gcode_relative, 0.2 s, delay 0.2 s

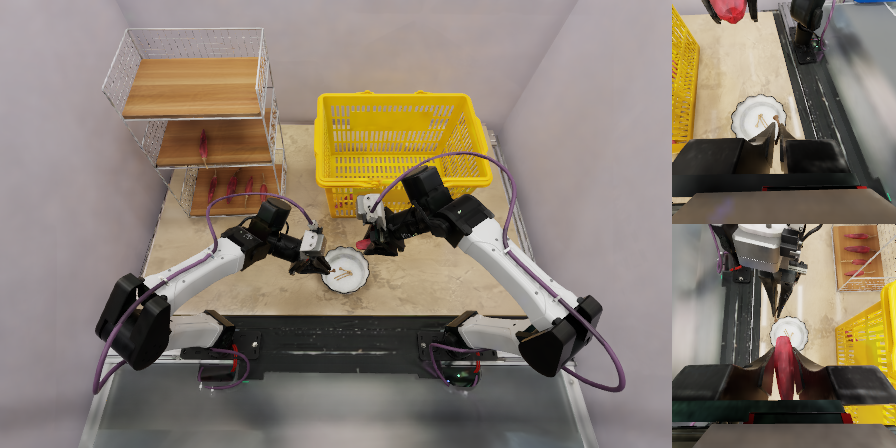R 180 -59 239, -2 81 -59, 100 3 1, 29. L 159 34 143, -19 -90 -39, -98 18 6, 7. Camera -162 17 957, 48 -1 -88, 0 -100 1

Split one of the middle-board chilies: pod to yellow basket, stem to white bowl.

T1 G91 G1 X24.7 Y-8.1 Z10.6 A-0.2 B0.1 C-2.7 S26.5
T2 G91 G1 X8.0 Y-14.0 Z-21.1 A4.7 B0.7 C6.1 S5.8
